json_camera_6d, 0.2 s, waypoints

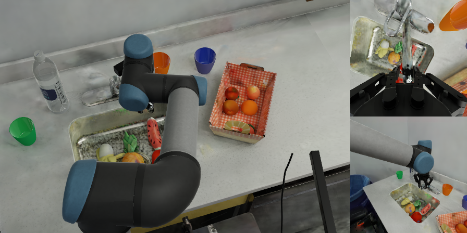R -94 -36 1440, 1 51 86, 79 -53 31, 34. Camera 1356, 0 -51 -86
{"arm": {"position": [-0.094, -0.036, 1.440], "rotation": [-0.608, -0.680, 0.409, 0.794, -0.526, 0.305], "gripper": 0.034}}

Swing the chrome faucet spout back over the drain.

{"arm": {"position": [-0.137, -0.014, 1.427], "rotation": [-0.372, -0.799, 0.472, 0.928, -0.320, 0.189], "gripper": 0.034}}
